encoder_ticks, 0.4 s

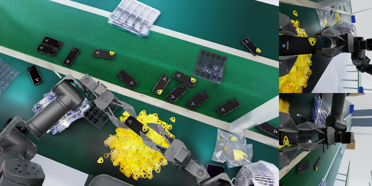R joints 15 -47 22 -137 -23 18 26, 320 20 132, 34 90 -29, 94 -33 6, 36. L joints -18 43 -27 -90 23 -10 -86, 338 94 91, -26 -90 -35, -94 32 -12, 46. Camera 152 -13 950, 35 13 -93, 35 -94 0
2216,1512,2299,486,1785,2252,2342,36,1841,2536,1740,1024,2312,1936,1075,46

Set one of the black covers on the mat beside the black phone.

2201,1525,2322,517,1807,2241,2348,35,1841,2536,1740,1024,2312,1936,1075,1
